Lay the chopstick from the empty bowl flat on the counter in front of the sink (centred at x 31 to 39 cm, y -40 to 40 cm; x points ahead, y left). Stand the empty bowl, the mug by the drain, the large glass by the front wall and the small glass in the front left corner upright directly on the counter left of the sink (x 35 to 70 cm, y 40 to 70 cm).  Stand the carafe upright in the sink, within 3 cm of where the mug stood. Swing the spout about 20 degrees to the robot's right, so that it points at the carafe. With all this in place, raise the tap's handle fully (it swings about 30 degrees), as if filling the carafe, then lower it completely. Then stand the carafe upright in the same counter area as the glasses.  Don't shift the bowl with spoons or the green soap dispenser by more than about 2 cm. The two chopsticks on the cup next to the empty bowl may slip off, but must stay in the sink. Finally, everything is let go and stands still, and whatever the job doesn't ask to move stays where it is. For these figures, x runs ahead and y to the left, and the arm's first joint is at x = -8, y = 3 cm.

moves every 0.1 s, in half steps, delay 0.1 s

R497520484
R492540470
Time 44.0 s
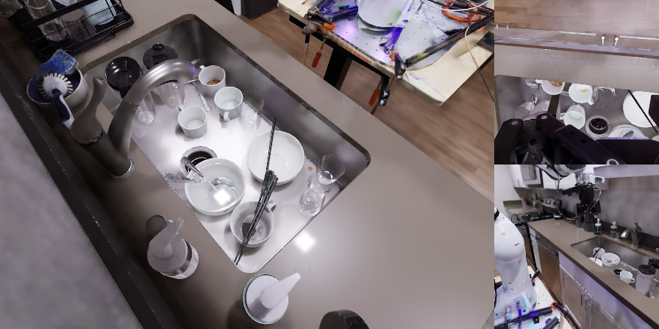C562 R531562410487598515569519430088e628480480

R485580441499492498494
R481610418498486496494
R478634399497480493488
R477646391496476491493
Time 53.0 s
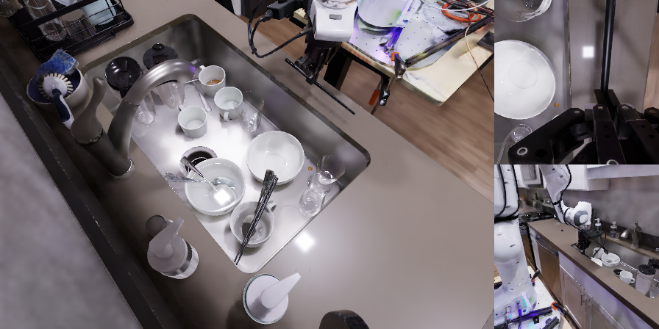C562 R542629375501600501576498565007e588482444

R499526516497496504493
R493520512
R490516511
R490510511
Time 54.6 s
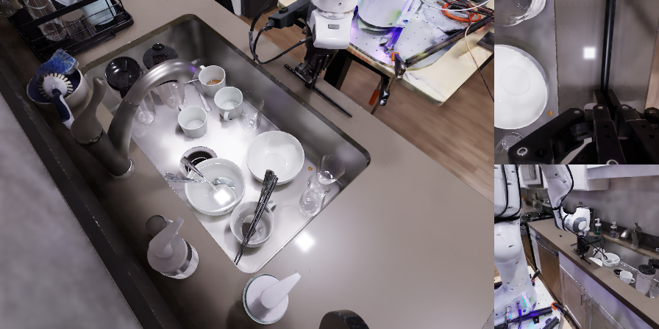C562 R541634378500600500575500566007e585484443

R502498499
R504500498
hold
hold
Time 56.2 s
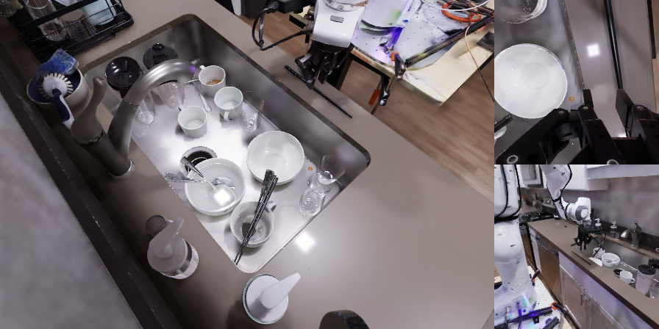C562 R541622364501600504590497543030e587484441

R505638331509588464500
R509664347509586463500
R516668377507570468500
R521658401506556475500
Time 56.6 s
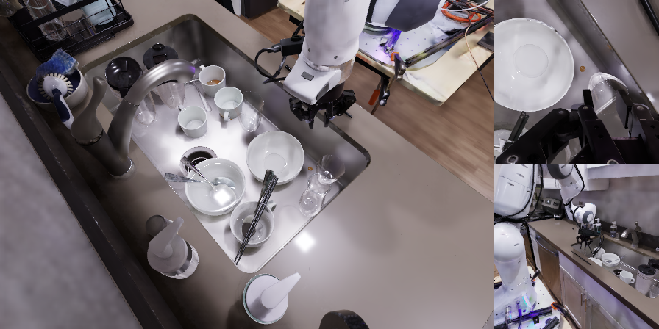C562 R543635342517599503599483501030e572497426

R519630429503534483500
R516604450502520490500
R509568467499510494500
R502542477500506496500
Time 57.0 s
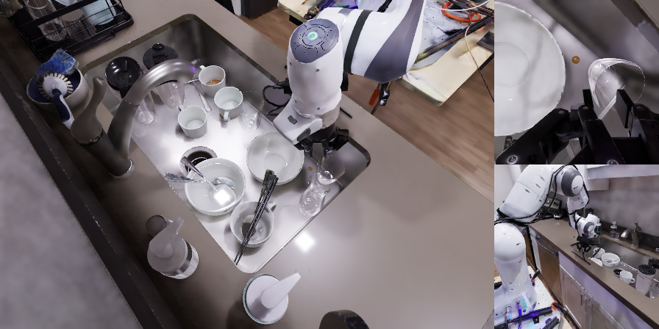C562 R546652334525597501596476484030e564510417

R500526482
R498518483
R500518487
R503520488
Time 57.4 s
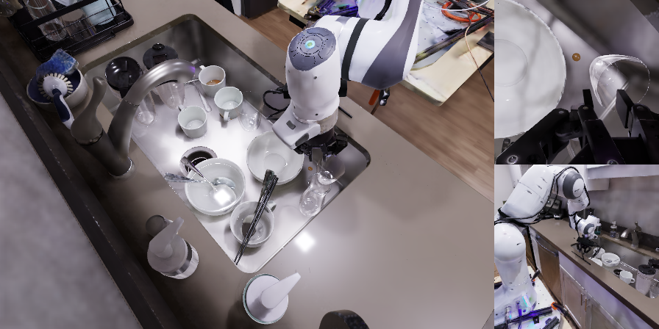C562 R546654333525597500595475482030e564513415

R503520492
R502516495
R501510497
hold
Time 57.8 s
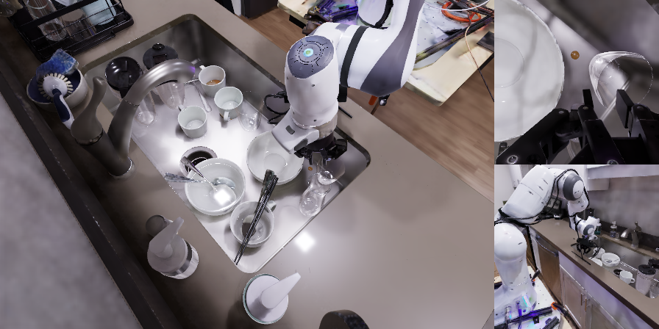C562 R547657332526597500595475481030e564514413

R499498503
R499494503
R500494504
R502496504
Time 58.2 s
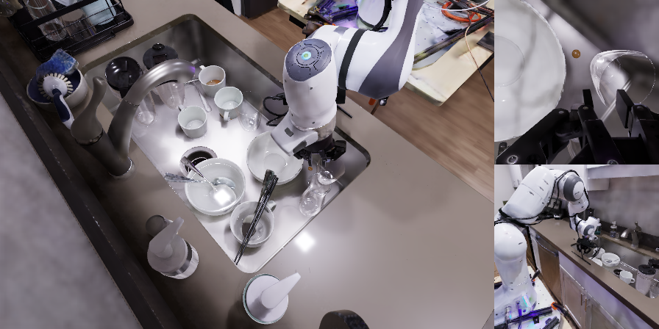C562 R546657331526596501595474482030e564515413

R502496504
R502496504
R502496504
R502496504
R500496504
R500496504
R502496504
R502496504
R502496504
R502496504
R502498504
R502500504
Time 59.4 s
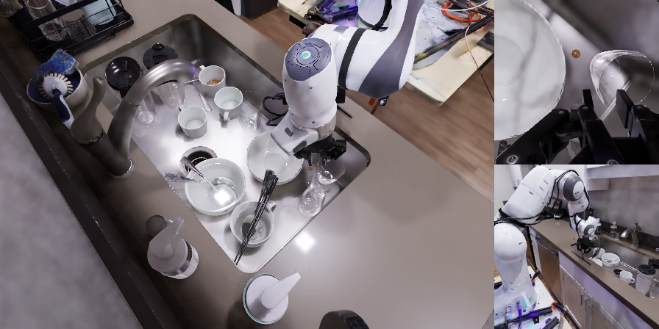C562 R546657331526596501595474482030e564515413

R502500504
hold
hold
hold
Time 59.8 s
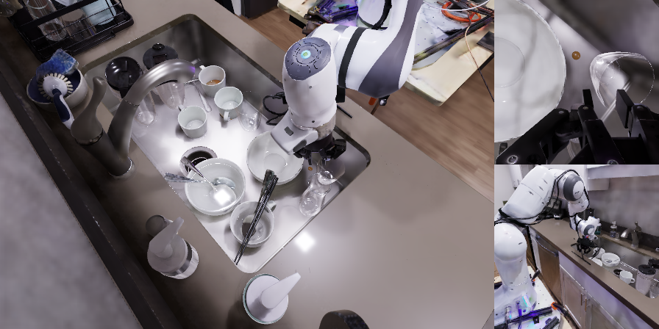C562 R546657332526596501595474482030e564515413

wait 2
R506524504
R511546508
R515564508
R514576502
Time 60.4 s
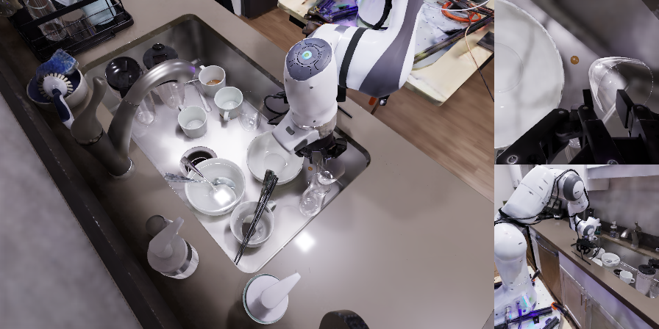C562 R548659334527596502595474482030e564515413

R511572495
R506564490
R502552486
R499542485
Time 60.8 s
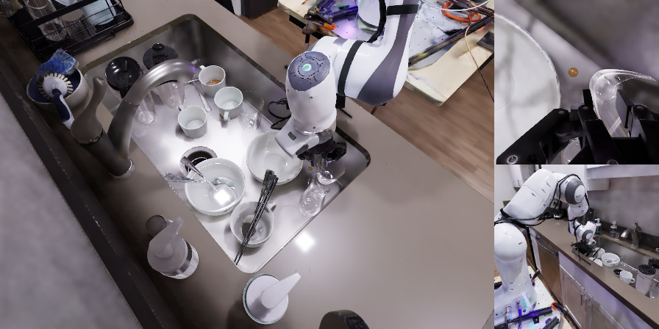C562 R550666335528596501594473481030e562518412

R496532482
R494526483
R491520482498498505470
R491518482498498505470
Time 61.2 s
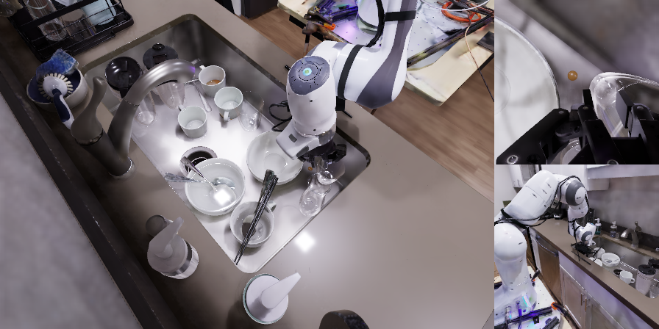C562 R551668336528596501594473481028e562520411

R490518483498498505474
R490518483498498505485
R496518491502498504493
R500520496504498503495
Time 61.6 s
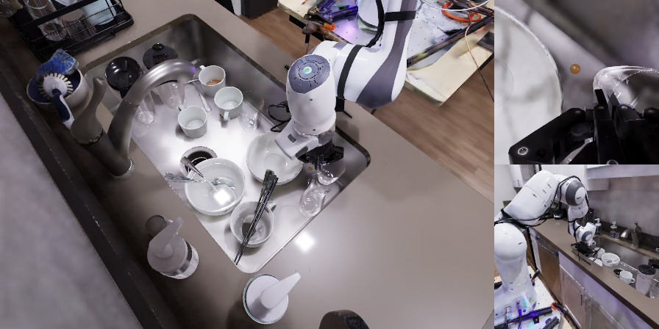C562 R550667334527596499594473481006e562520411

R500520496504498503495
R500520496504498503495
R498518496
R499518498
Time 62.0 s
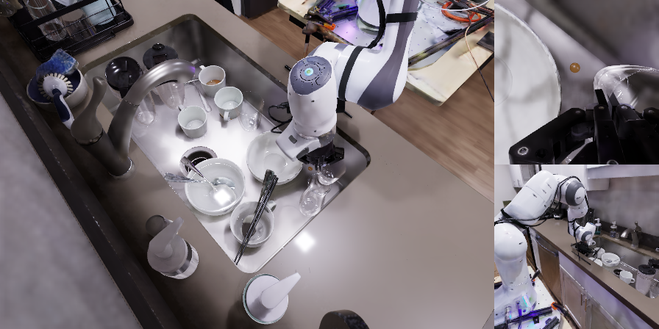C562 R550668333526596500595474482005e562520410

R496518502
R496518502
R497518504
R495492503
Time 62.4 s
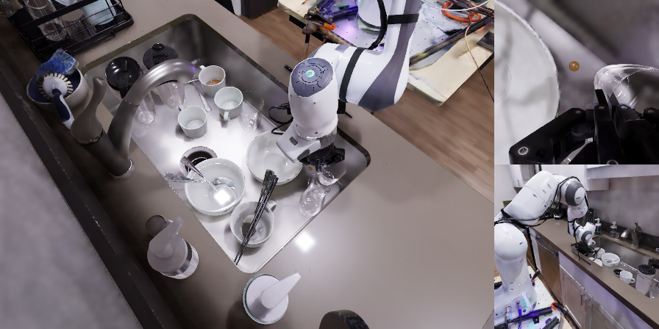C562 R550668333526596500595474482005e563520410

R495464503
R488422499501502502495
R480378496
R471330490499506503495
R463296487499510503495
R469282482498514501495
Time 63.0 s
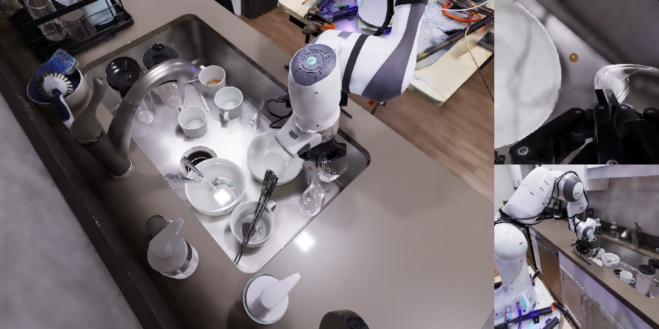C562 R547656331525597501595475483005e565514413

R477280480498516501495
R510300462496516500495
R543320446496516500495
R586356425496516500495
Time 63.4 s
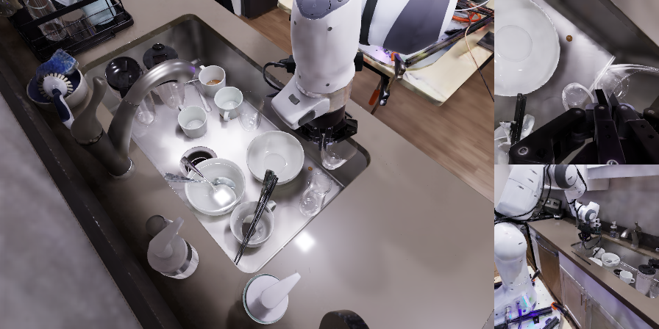C562 R544628327523597499595477478005e572502419

R617384410497518499495
R638416400497518499495
R648438398497518499495
R648452398497518499495
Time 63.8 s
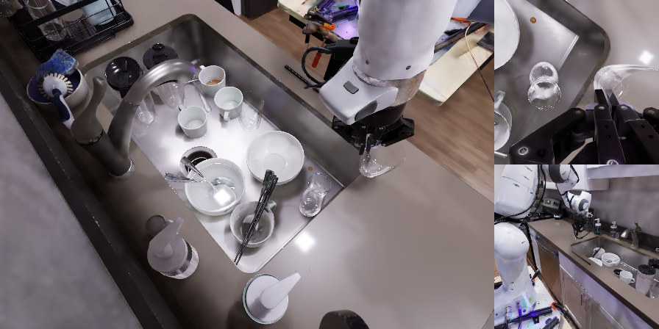C562 R561614314522598497594478473005e579498419

R645460395497518499495
R639468388496518502495
R635474384496516502495
R632480379497516504495
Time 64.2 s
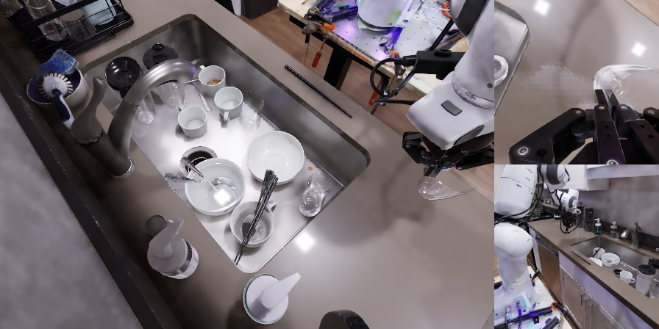C562 R588609299521598495592478467005e587500412

R632484377497514504495
R623494381496514502495
R614502385496512502495
R583524405498512501495
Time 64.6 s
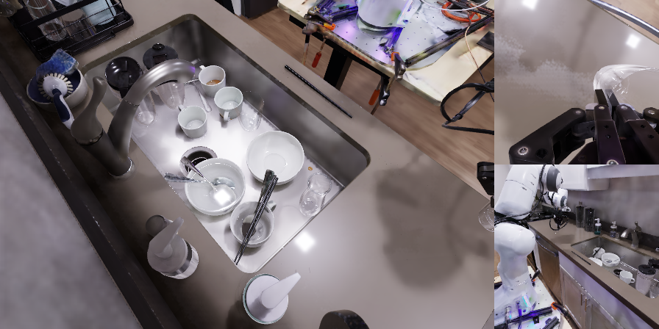C562 R608609286520598493591479464005e593507404

R557540419499510503495
R523546442499508503495
R500542458499506503495
R487528469498506501495
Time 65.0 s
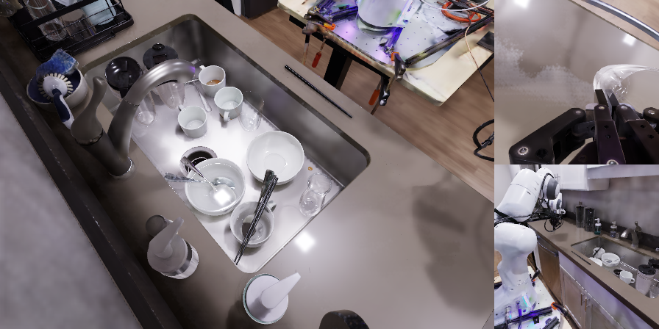C562 R620618278520598494590479462005e598516396

R484514472496506502495
R485502474495506503495
R489498477495506503495
R490498480495506503495
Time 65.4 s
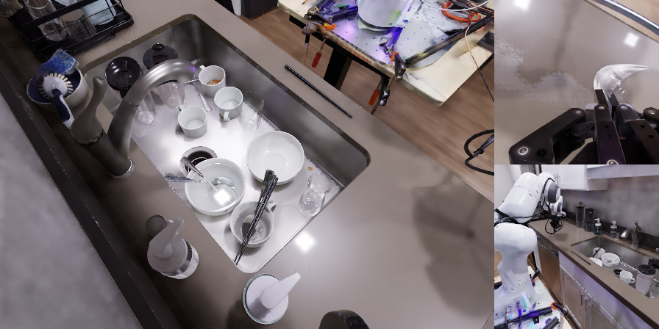C562 R619622276520598494590479462005e598520394

R490498480495506503495
R490498480495506503495
R490498480495506503495
R489498481495506503495
R490498483495506503495
R490498485
R493498490
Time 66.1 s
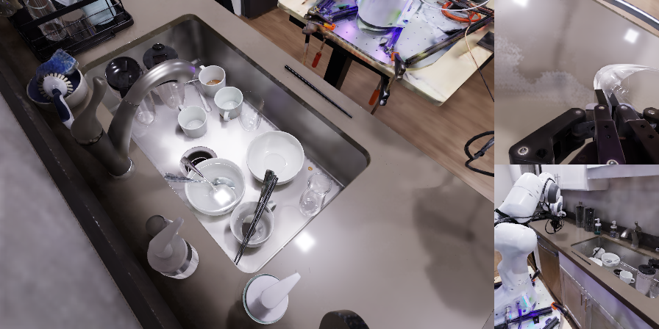C562 R619622275520598492589479460005e598520394

R495498494
hold
hold
hold
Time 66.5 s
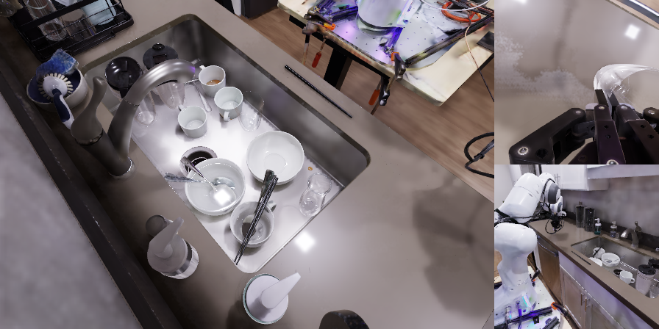C562 R618622274519598491589479460005e598521394

hold
R501498502500498500529
R501498502500498500529
R501496502500498500526
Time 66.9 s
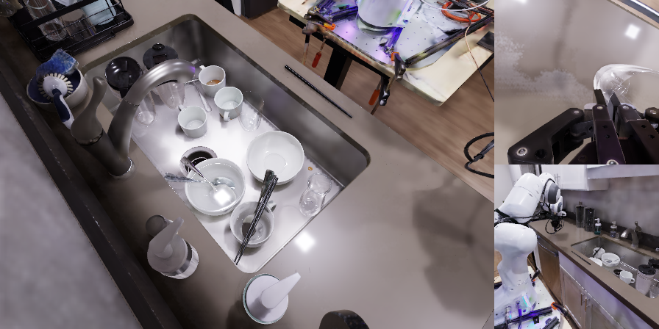C562 R618622274519598491589479460017e598521393

R501496502502500499516
R495474504502500499506
R490452507
R469440528
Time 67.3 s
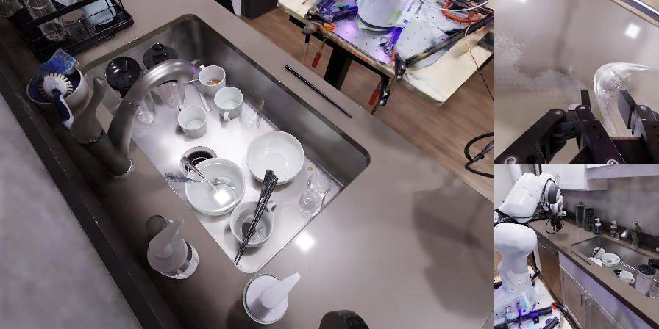C562 R617621273519598490589479460034e597520394

R449432551
R415450590
R390470626505500497500
R377494655507504497500
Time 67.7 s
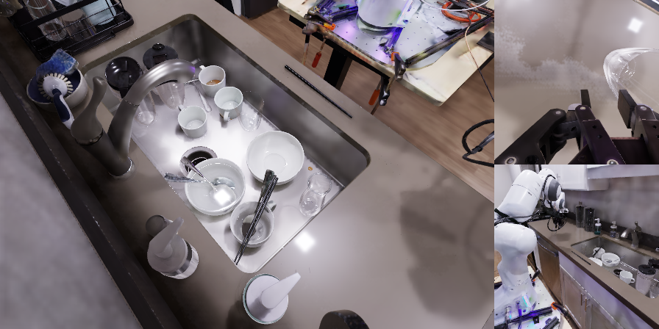C562 R609615275517598490589480458034e595516397

R377506668504508494500
R382516674504510494500
R386520677504512494500
R389522675505514496500
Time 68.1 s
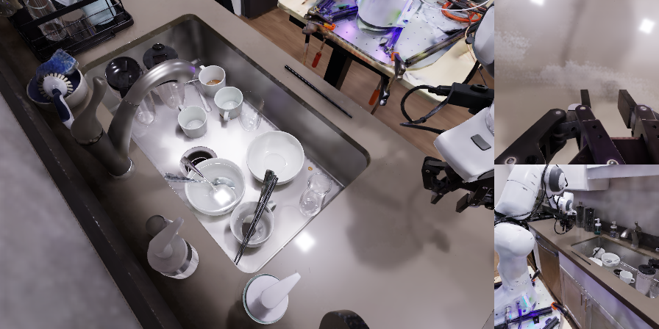C562 R584618295517598491586481452034e587504409

R389522671503516496500
R390522668503516496500
R388522665500518496500
R389522662500518496500
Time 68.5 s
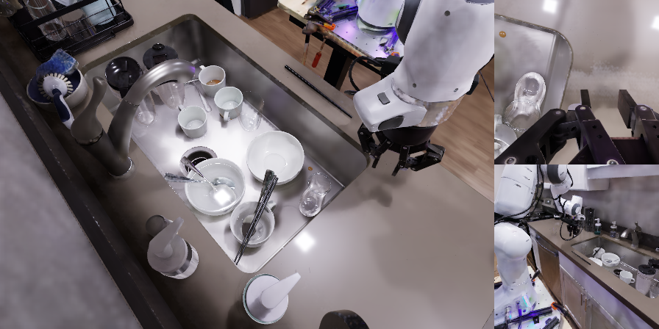C562 R564623315516598492581482444034e582498418

R388522660501518497500
R389520658501518497500
R392518654500520496500
R393516651500520496500
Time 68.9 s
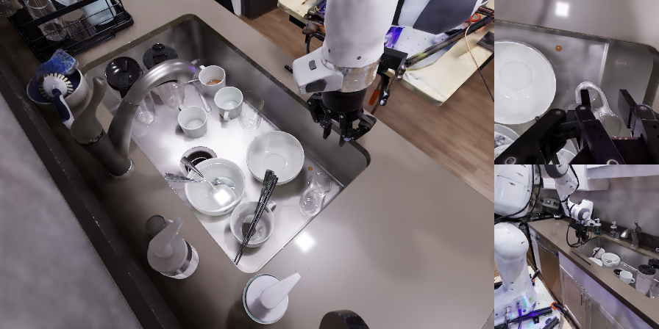C562 R546628333515599493575483436034e578494425

R394516649500520496500
R393516647500518496500
R395516642500518496500
R394518640498518496500
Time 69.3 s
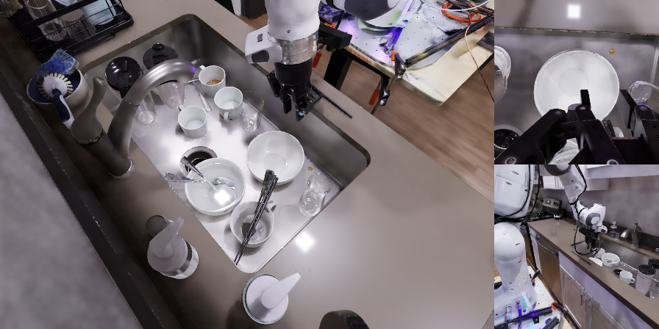C562 R523632356515599493567485427034e573494431

R395522637497516495500
R397530632497516495500
R397538627497514495500
R410548608497512495500
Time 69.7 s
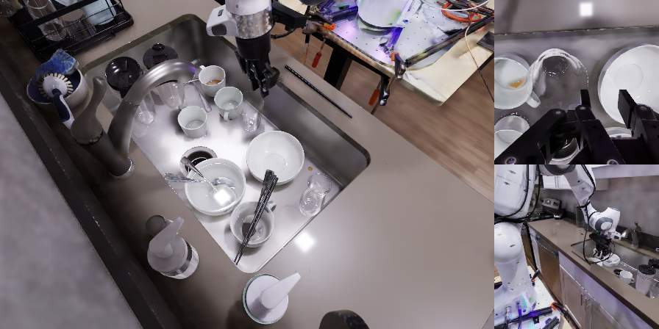C562 R506635374514599494561486422034e567494436

R417554586495508494500
R450560548495504494500
R476564520493502495500
R497548499494500496500
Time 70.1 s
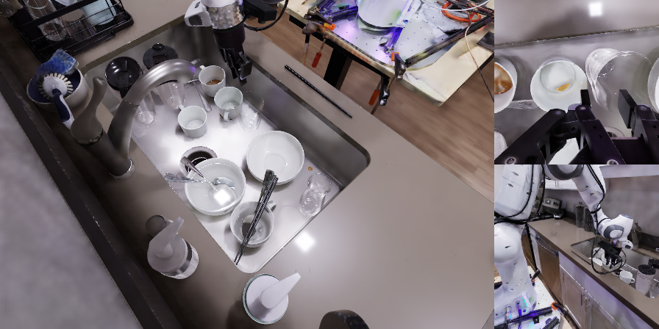C562 R493643390515599494557487419034e560499438

R505530491494500496500
R506512490494500496500
R506500490492500497500
R509498491492500497500
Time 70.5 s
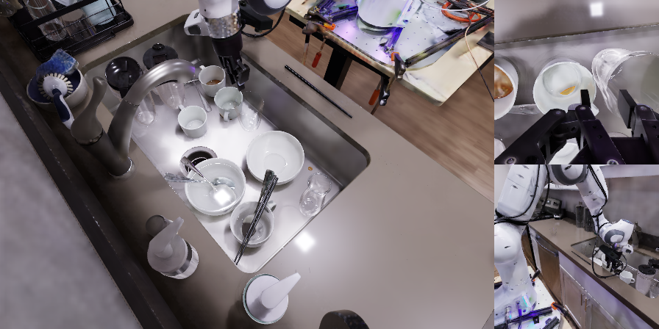C562 R493647389515599494557487419034e557502437

R510498493494500496500
R511500495
R508500498
R507500501
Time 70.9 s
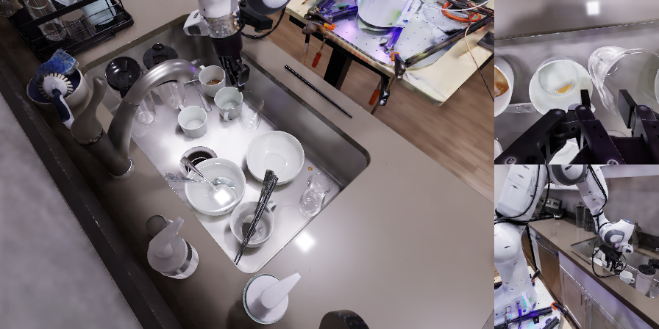C562 R493647388516598492557484419034e557502437

R506500504
R505500506
R505500506
R504500505
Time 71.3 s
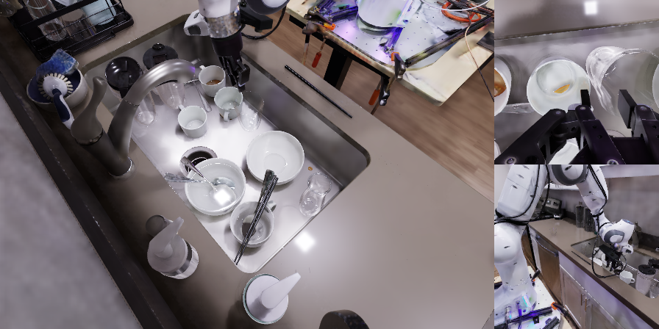C562 R493647388516598491557484419034e557502437

R504500503
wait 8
R504520494
R506544490
R509562487
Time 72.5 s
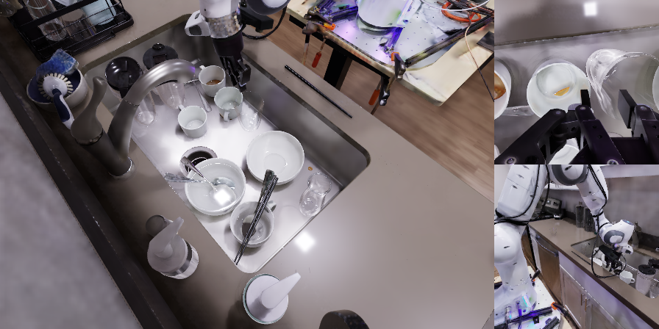C562 R494648388517598491557483419034e557502437

R506578486
R505572487
R501560488
R496544487
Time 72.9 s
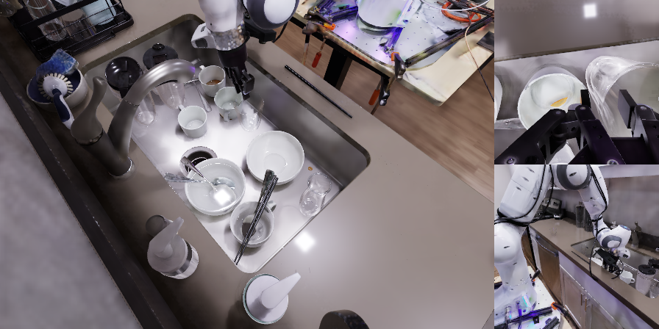C562 R497657388517598492557483419034e554506436

R491534486
R489524486
R487516486
R487512486499500503466
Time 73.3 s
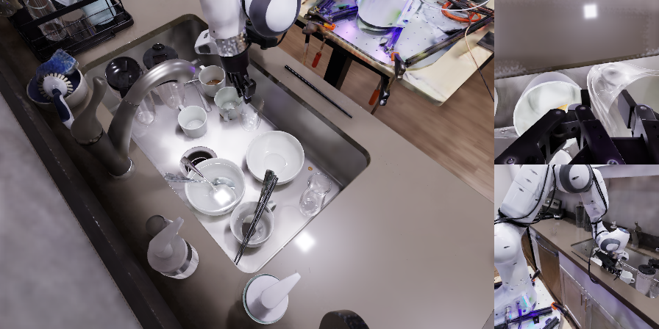C562 R498660388517598492557483419034e553508435

R486510485499500503466
R487510486499500503471
R487510486499500503481
R488510488499500503491
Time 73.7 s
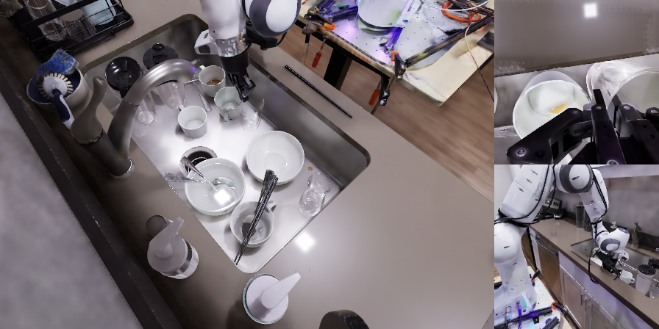C562 R497659388517598491557483419007e552508435

R489510490500500500493
R489510490500500500493
R491510491500500500493
R496510495
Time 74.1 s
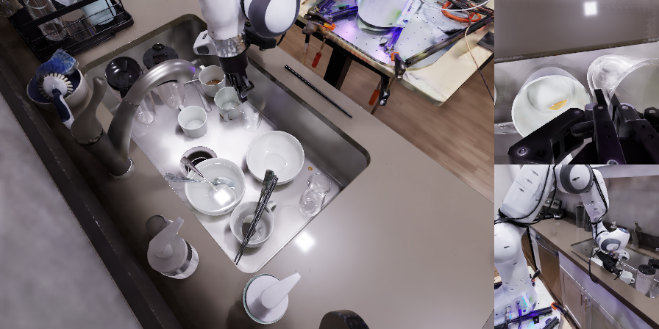C562 R496660386516598491557483420007e552508435

R500508500
R502508504
R503508505
R505508506
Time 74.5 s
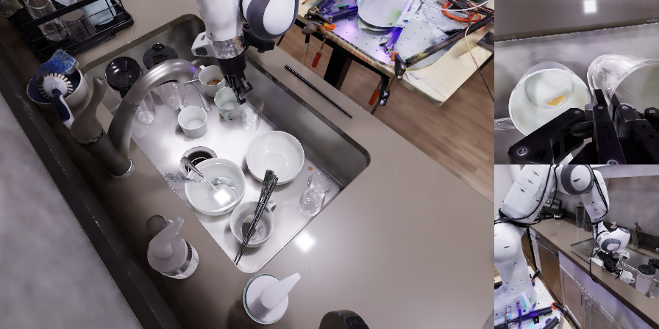C562 R495660385516598490557483420007e552509434

R505488506
R505468506
R518430491502502499493
R531394476
R553358452500506500493
R572332437500510500493
R591324427501512502493
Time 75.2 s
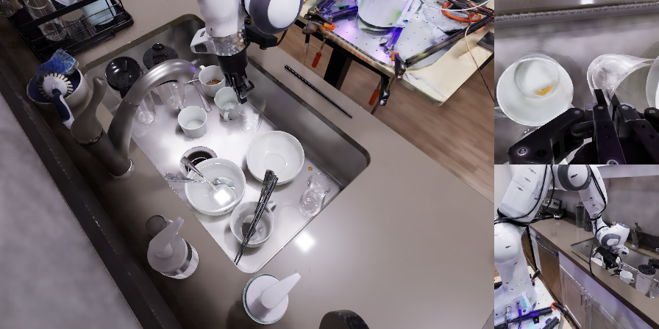C562 R497651379515598490557483420007e556505434

R604326426503514501493
R612340424503514501493
R615352425503514501493
R616370422503516501493
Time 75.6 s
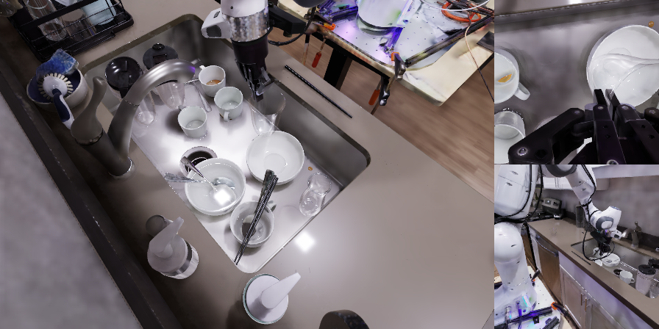C562 R510628361514598488554482417007e570494434

R617384419503516501493
R617400415503516501493
R616412409504516503493
R613426403504516503493
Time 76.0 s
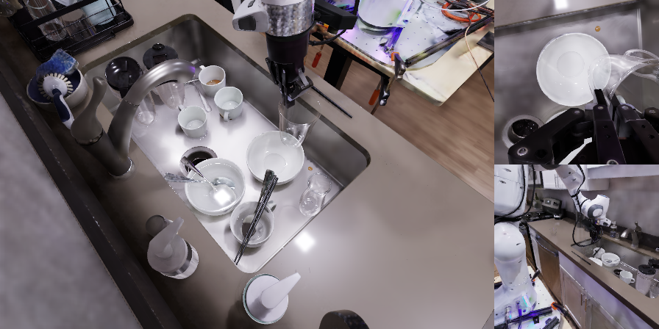C562 R525617345514598486549481415007e579489433

R611434398504516505493
R606444393505516506493
R603454391505516506493
R600462385505516506493
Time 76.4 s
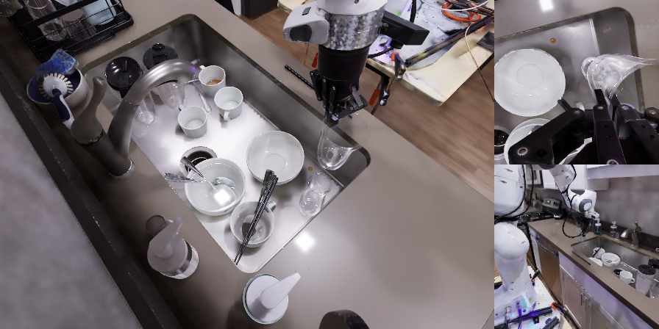C562 R546609325512598484543480412007e585489429

R596472381504516505493
R594476377503514505493
R592476373503514507493
R593474371503514507493
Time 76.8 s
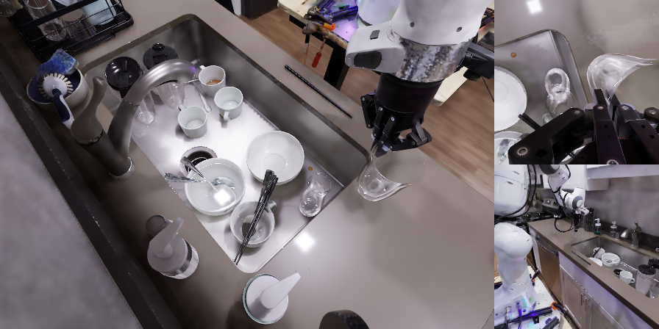C562 R564607306511598483539480410007e588493421

R594470368503514507493
R594468368503514505493
R594466368503514507493
R585472377503514507493
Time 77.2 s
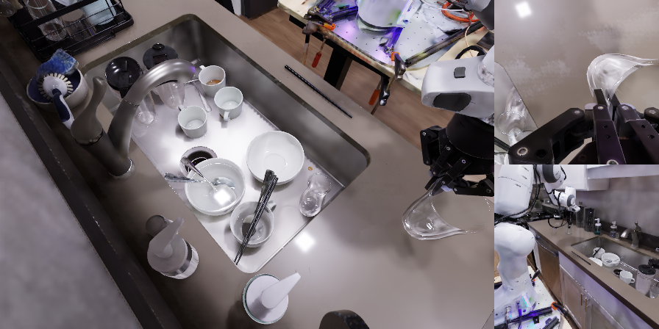C562 R580605290510598483535481409007e591499412

R577478383503512507493
R552502404502510508493
R530522424502510508493
R503532450502508508493
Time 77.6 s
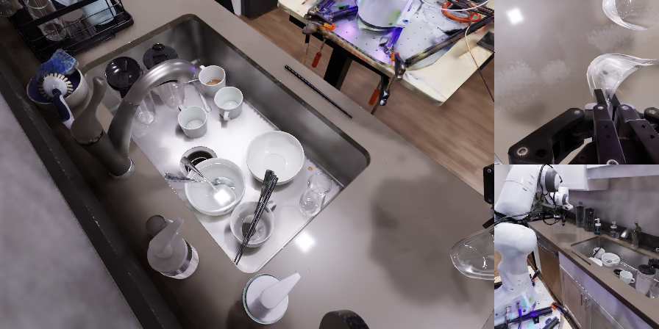C562 R597607273509598483533481407007e596510401

R484532472502508508493
R475518485502506508493
R472504489500506509493
R477494489498506510493
